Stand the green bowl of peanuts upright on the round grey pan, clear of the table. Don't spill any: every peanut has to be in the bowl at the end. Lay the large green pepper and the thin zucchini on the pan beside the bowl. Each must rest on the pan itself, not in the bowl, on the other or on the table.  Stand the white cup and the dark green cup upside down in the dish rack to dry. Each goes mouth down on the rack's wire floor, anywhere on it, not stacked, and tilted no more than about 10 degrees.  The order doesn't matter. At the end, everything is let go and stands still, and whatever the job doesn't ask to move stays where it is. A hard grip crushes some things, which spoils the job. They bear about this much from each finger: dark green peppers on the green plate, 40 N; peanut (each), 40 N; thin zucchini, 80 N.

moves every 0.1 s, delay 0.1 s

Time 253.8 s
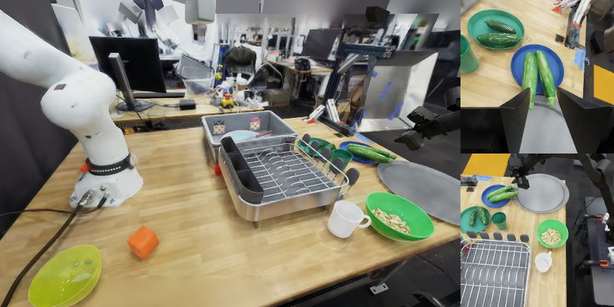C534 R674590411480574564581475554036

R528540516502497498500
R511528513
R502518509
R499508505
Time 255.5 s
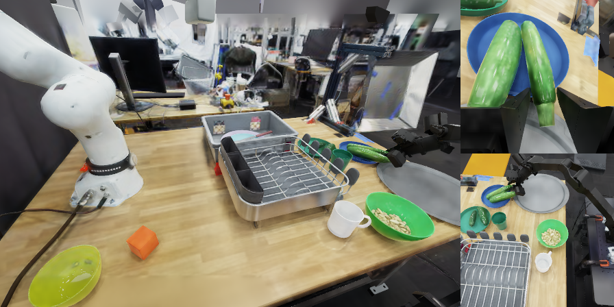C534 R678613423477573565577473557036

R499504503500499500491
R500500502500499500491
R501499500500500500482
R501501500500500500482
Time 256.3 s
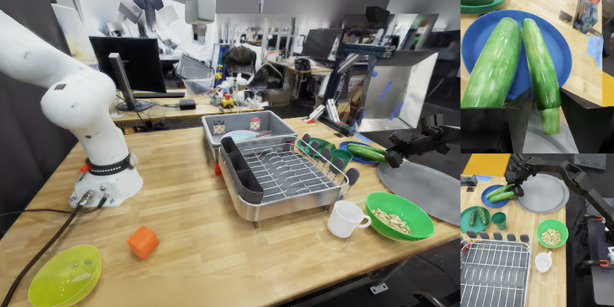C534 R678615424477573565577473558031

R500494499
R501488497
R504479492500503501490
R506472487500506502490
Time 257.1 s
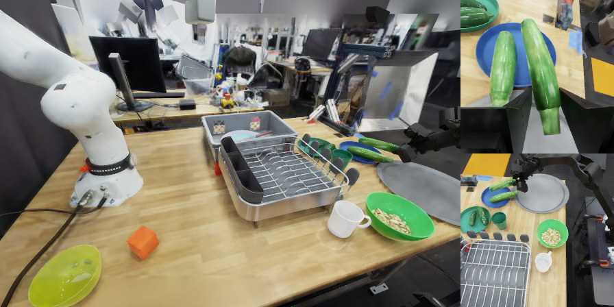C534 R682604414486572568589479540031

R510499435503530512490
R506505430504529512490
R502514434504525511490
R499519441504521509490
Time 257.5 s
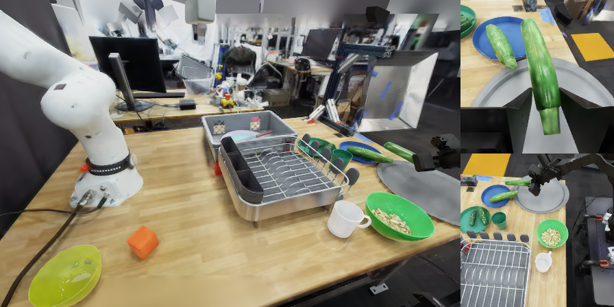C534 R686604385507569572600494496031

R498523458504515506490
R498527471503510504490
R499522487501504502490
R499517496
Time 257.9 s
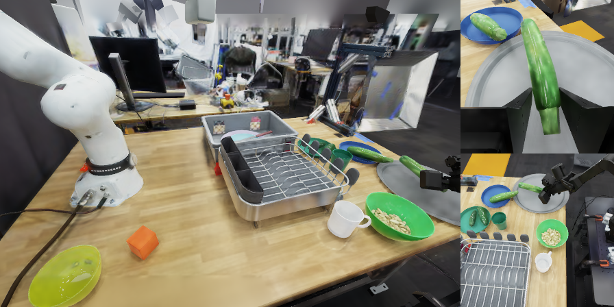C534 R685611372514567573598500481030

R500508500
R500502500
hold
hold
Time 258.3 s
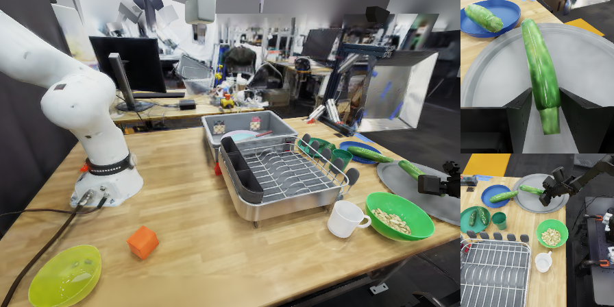C534 R685615372514567573598500480030

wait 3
R500503501
R500506501501500500490
R500509501
R500511500
R500509500501500500490
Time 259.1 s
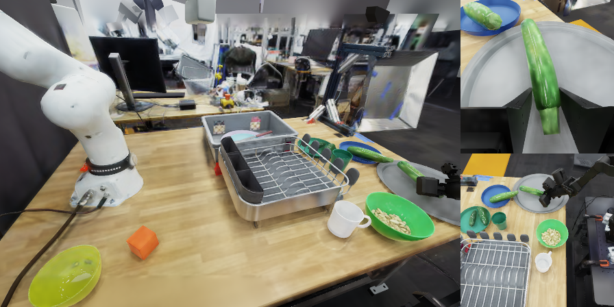C534 R685617372514566573598500481030

R499507500
R500504500501500500515
R500501500500500500515
R500502499500500500511
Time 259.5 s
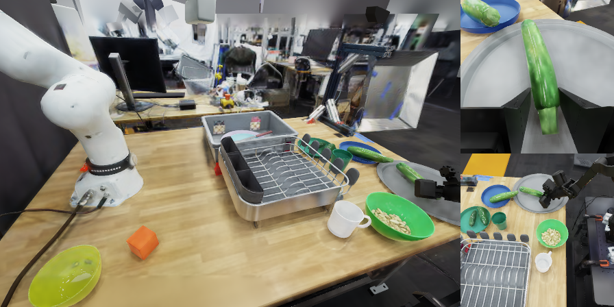C534 R685619372515565575598500481048

hold
R500502499
hold
hold
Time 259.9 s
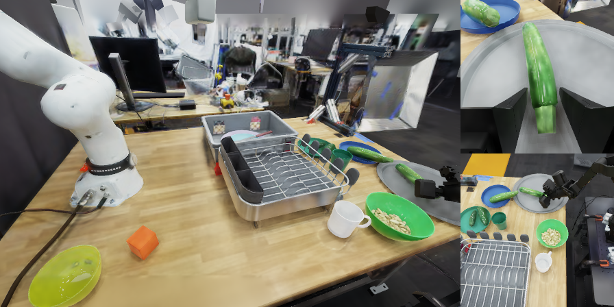C534 R685619372515565575598500481043

R499494498
R499488496
R494476492498500501500
R489467489496499502500
R474468485491496506491
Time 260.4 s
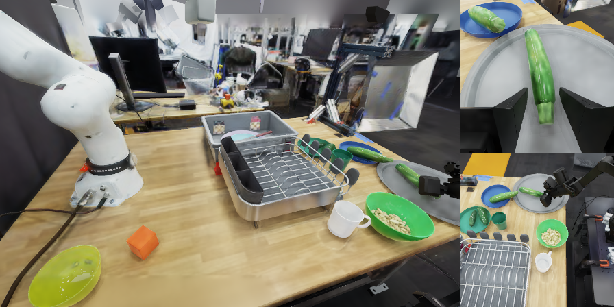C534 R684612370514566573598500481043

R463473482487494508491
R452477471484492510491
R447479462481492511500
R447484453480492510500
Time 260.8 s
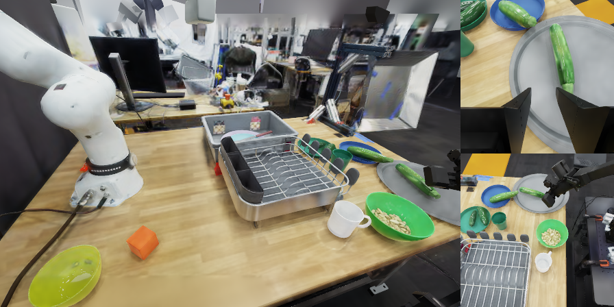C534 R668601361500580560599509489029

R450488447480492509500
R459494448482493507500
R466496452484495506500
R476502466488496504500
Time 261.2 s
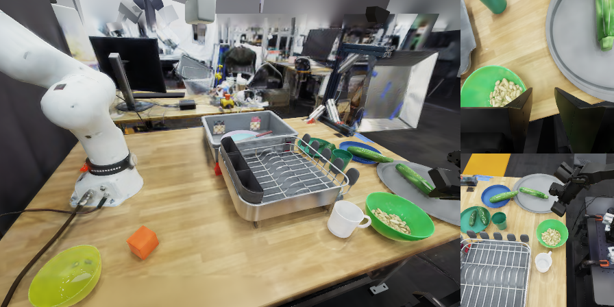C534 R650596340485592536598518495029

R483507477491497503500
R491511491496499501500
R495513499
R498509502
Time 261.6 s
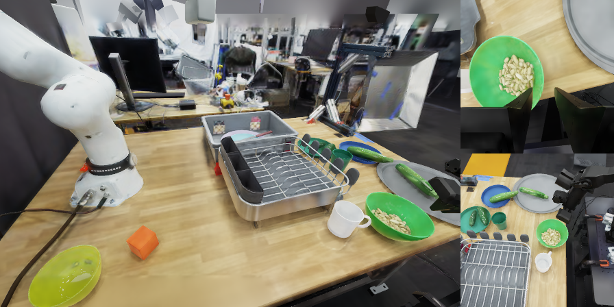C534 R644599332481595526598521496029

R499503501
hold
hold
R500503502
R499507503
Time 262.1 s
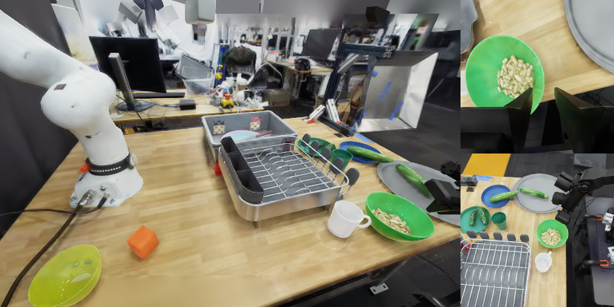C534 R643600333481595526598520496029

R497515505
R496521507
R497520506
R497516505
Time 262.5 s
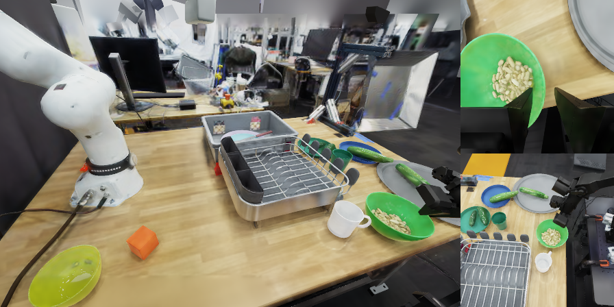C534 R642607335481595526598520496029

R498512503
R499510502
R500505501500500500471
R500501501500500500471
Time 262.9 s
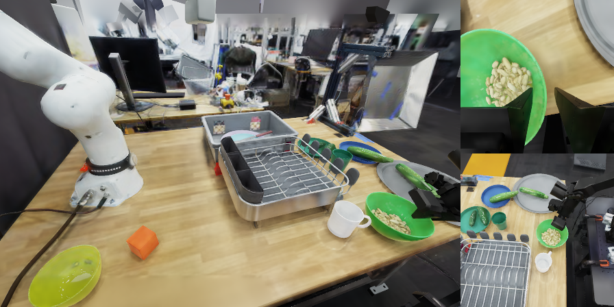C534 R642612336481595526598520496015

R500499500500500500485
hold
hold
hold
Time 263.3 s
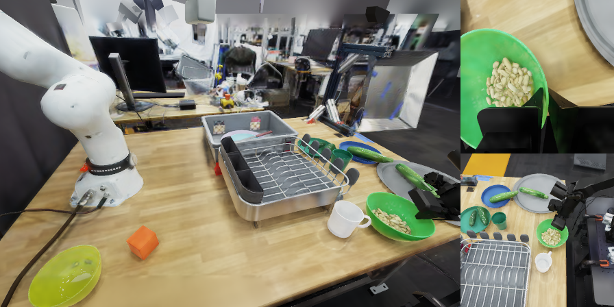C534 R642611336481595526598521496002

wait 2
R500496500
R500492500
R502483502500501500498
R504475504500502500498
R512471512500506501498
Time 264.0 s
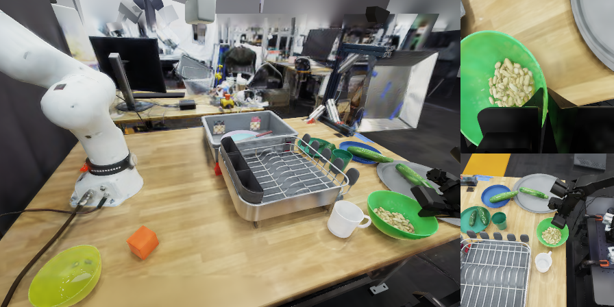C534 R642607336482595526598520496002

R519473518500510500498
R531476526500515500498
R539479530500518500498
R547485530500520501498
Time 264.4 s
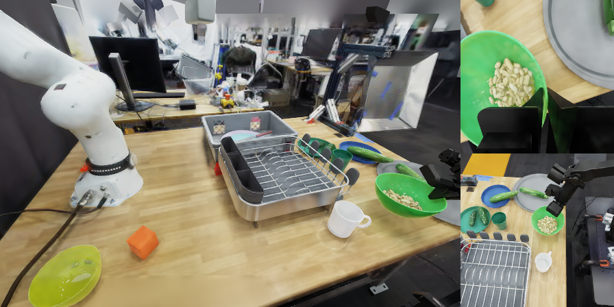C534 R651597344486595528596520480002

R551489529500521500498
R554494525500521500498
R556496523500520500498
R557500518501520500498
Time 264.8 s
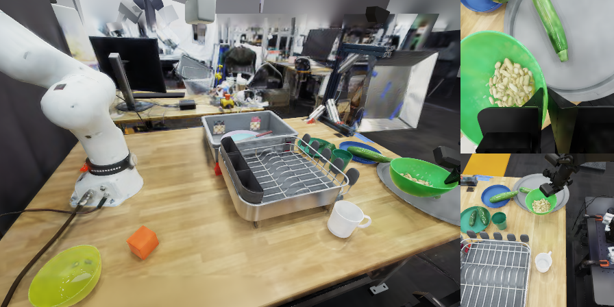C534 R672594355495595530586520453002

R558502515501520500498
R559504511500520500498
R560506508500519500498
R558507503501518500498
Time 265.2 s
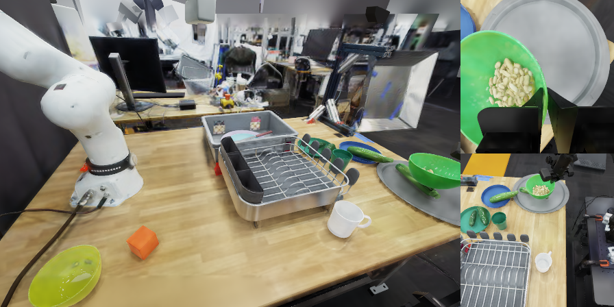C534 R698596361504595530568519429002

R556508500501517500498
R548509498501515500498
R541508497501513500498
R527511497501509500498
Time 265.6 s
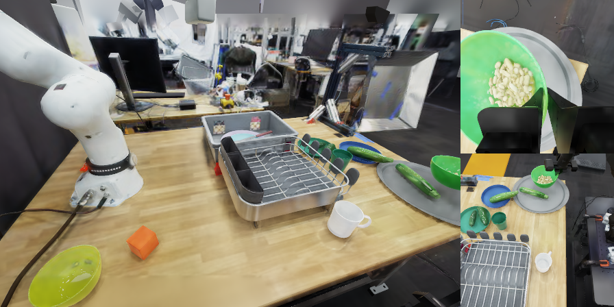C534 R718600360511595529551520416002

R518514499501505500498
R508515500
R503512500
R500505500
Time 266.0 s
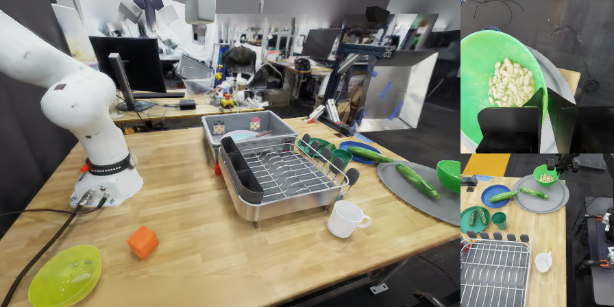C534 R722605359512595529547520414002

hold
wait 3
R500503501
R501506501501500500498
R500509501502500501498
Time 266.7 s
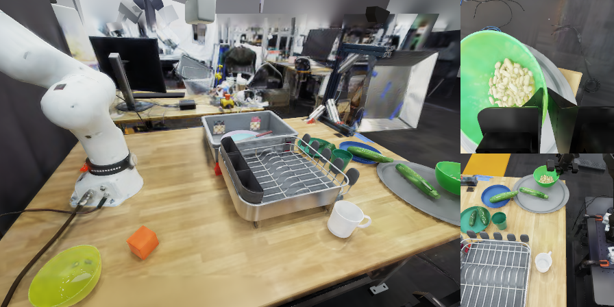C534 R722607360512595529547520414002

R499511501503499501498
R500510501
R500507501
R500503501501500500524
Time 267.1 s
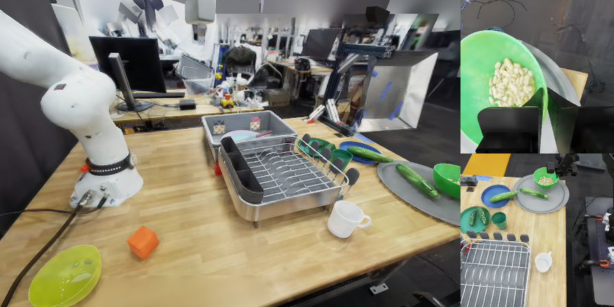C534 R722611360511594532547523415002

R500501500501500500524
R500501500500500500520
hold
hold
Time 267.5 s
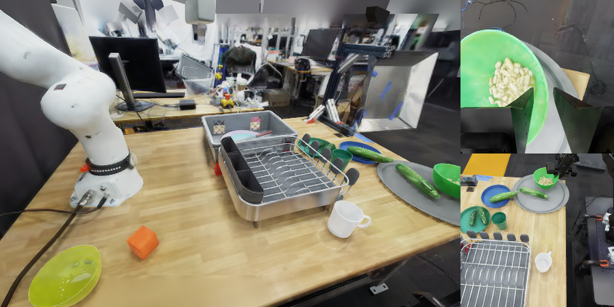C534 R722611360511594533548524415026

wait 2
R500493499
R499487497
R495470498501501501500
R493457498
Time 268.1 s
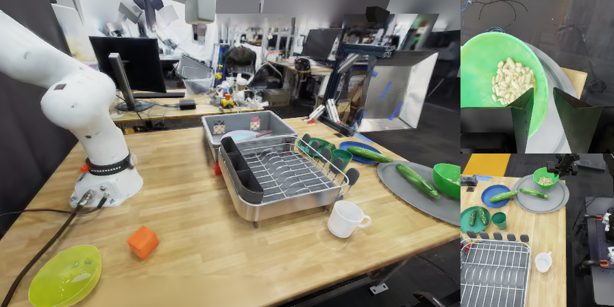C534 R722607360511594533547524415026

R484453509503505504500
R476457520504509508500
R463465534505514512500
R454471542506516515500
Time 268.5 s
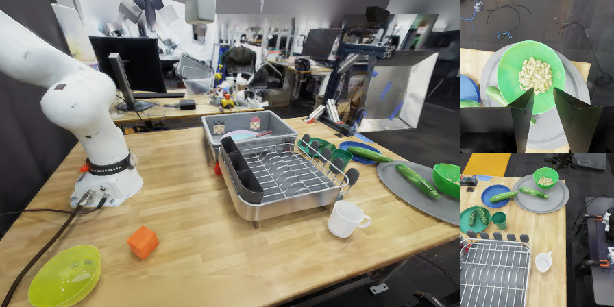C534 R715590365507593535537530412026

R446480545505518517540
R443483543504518518540
R440487539502518519540
R436491536501518520524
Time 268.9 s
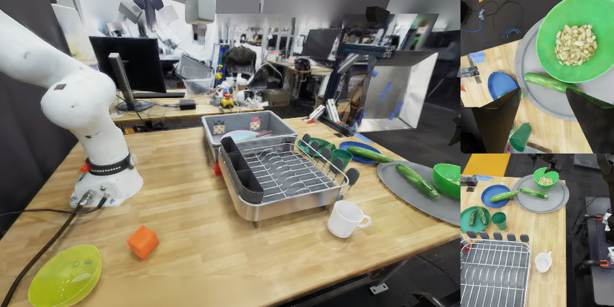C534 R693582383497592539506540408069

R434496532499518520510
R433501529498517520500
R430505525496517519500
R430508521494517519500
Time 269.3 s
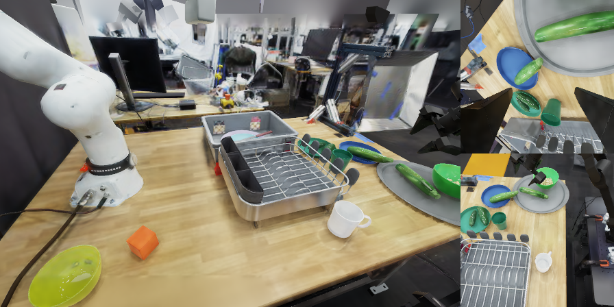C534 R663582396481590540469533411085

R429512517493516518500
R429514514492516518500
R434517509491515516500
R438516506491513515500
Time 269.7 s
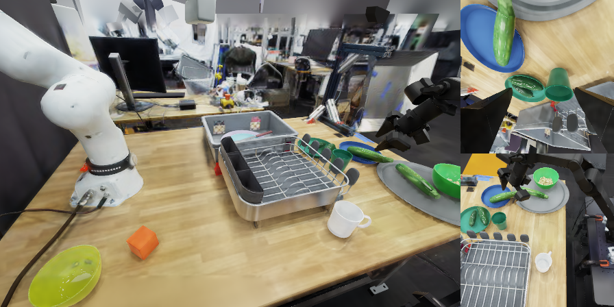C534 R638587401471589535446516417085

R452517504493510511500
R464517503494508508500
R481517504497504504500
R491516505
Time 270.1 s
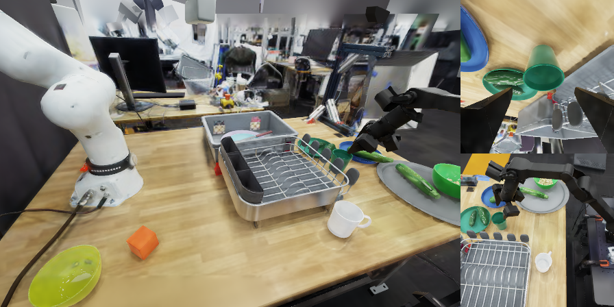C534 R620594403464588531434500425085

R499509503
R500503501
hold
hold
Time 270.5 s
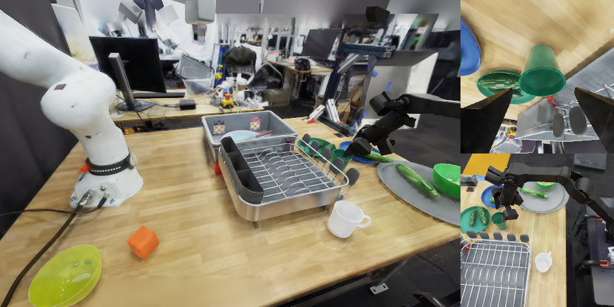C534 R619597404464588531434500425085

hold
R499502501
R499506503499500500500
R497514504
R497520506
R496524505
R497525505
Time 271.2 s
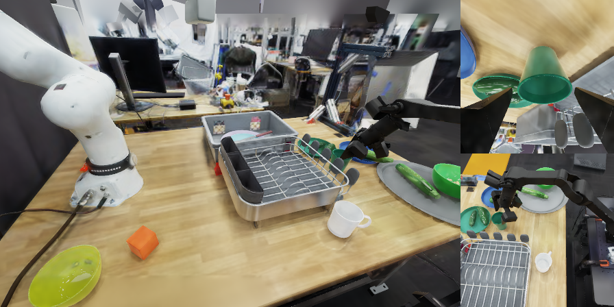C534 R618603405464588530434499425085

R497521503
R497517502
R498511501
R499509500
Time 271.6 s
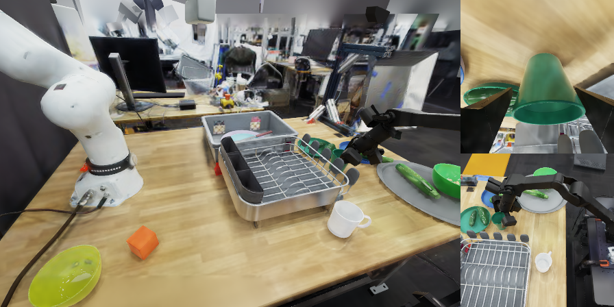C534 R617610406464588530434499425085

R500504500500500500491
R500501501500500500491
R500500501500500500482
R500500500500500500482
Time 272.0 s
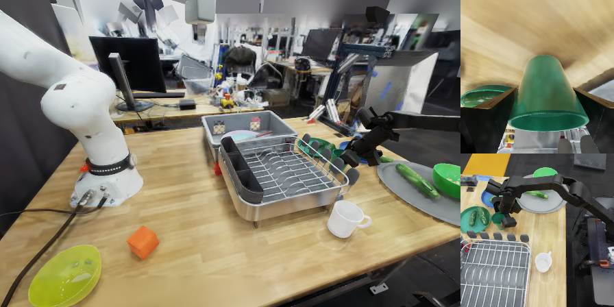C534 R617612406464588530434499425068

R500501499500500500482
R499501499500500500482
R501502500500500500482
R500501500500500500491
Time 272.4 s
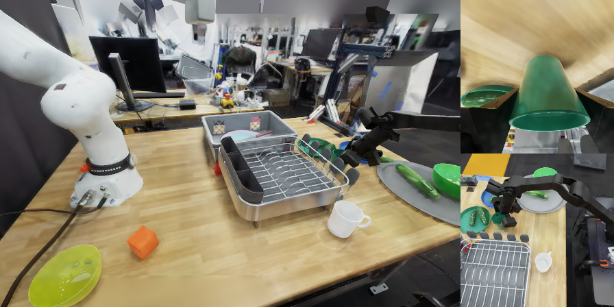C534 R617612406464588531434499425064

R500495500500500500491
R500488500500500500491
R501479499502497498490
R501472497505493496490
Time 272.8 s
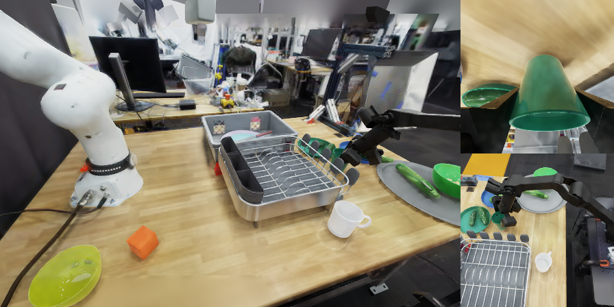C534 R617610406464588530434499425064

R504473494512484490490
R506479492517477486490
R508486485522470481490
R509488480525466477490
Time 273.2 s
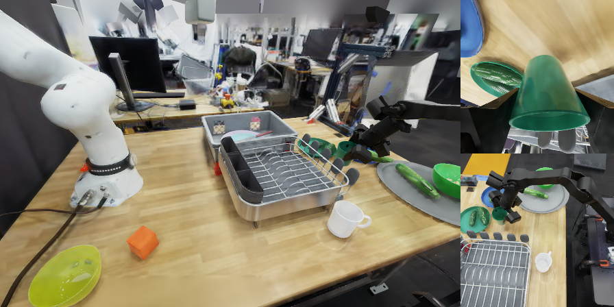C534 R619600403468587537457521412064

R512491473525465473490
R512494469525465471490
R513499462524466470490
R514501458524467468490
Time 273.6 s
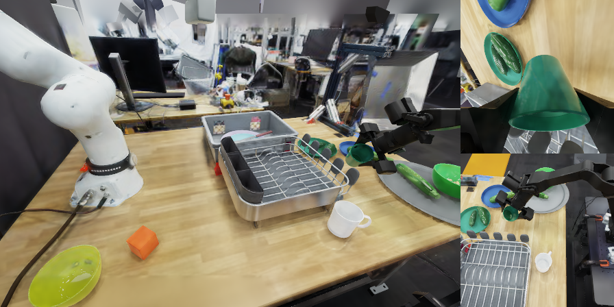C534 R624597390476581554523559422064

R514505452522468466490
R515508449522469465490
R515512444521470464490
R516513441520472462490
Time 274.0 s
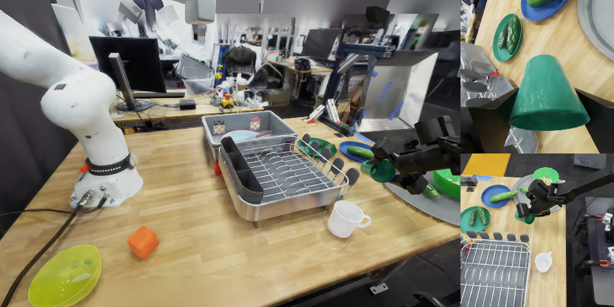C534 R629599372482573566572556458064

R515514443517476465490
R514514447516479467490
R512513455512484473490
R511511462510488477490
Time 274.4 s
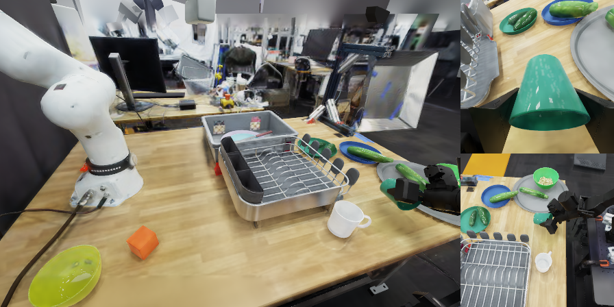C534 R636604348489561578599515502064

R507511475507492484490
R504513484505495489490
R502512494503498495490
R501514497
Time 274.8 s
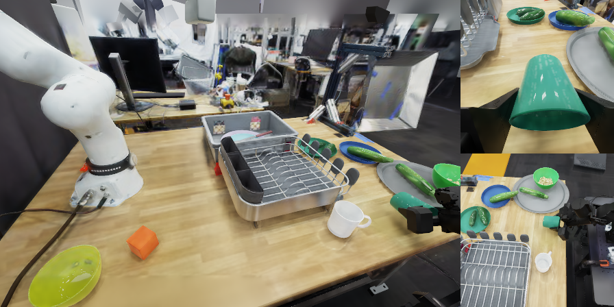C534 R638608341491557581599500510064

R500507500
hold
hold
hold
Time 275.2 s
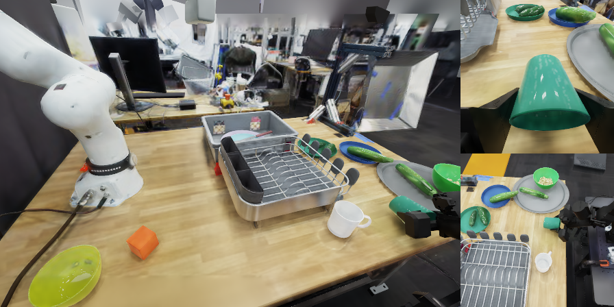C534 R638611340492557582599499510064

hold
R500502500
R499505501
R500508500
R500507500
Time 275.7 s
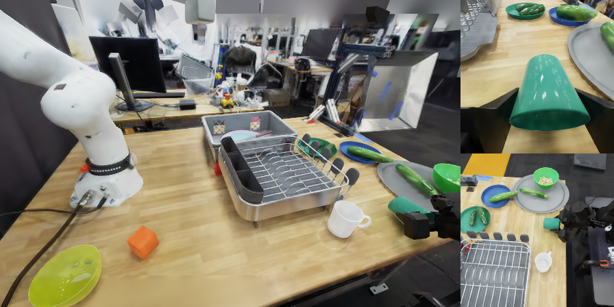C534 R638612341492557582599499511064

R500507499
R500507499
R500503500501500500523
R500502500501500500523
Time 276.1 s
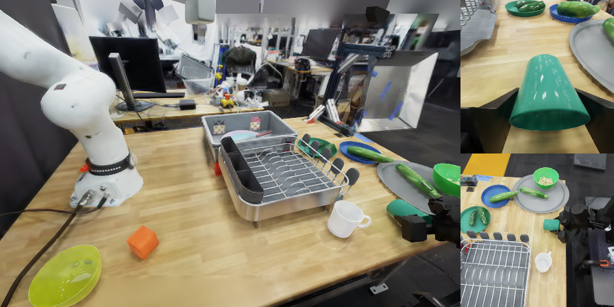C534 R638615341492556582599499511070

R500500500500500500516
hold
hold
hold
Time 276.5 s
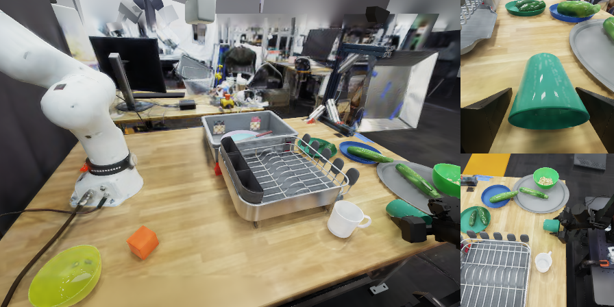C534 R638615340492557582599499511086

hold
hold
hold
R500501500496500500500
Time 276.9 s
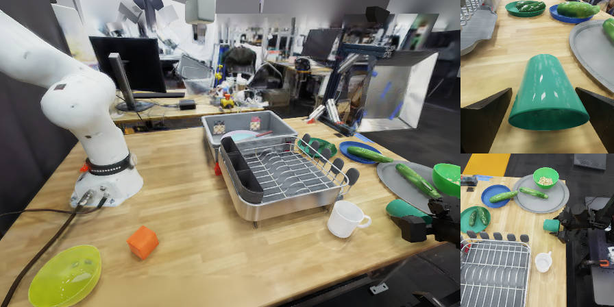C534 R638615340492557582599499511086

R500501500491500499500
R500501500485500499500
R500502500480500498500
R500501500475500498500
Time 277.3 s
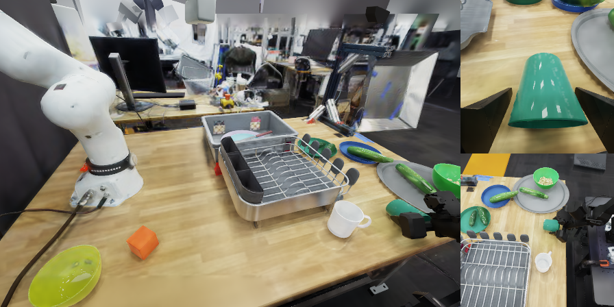C534 R638616341493568573599499511086

R500502500472500497500
R500501500468500497500
R500501500465500496500
R500500501462500496500
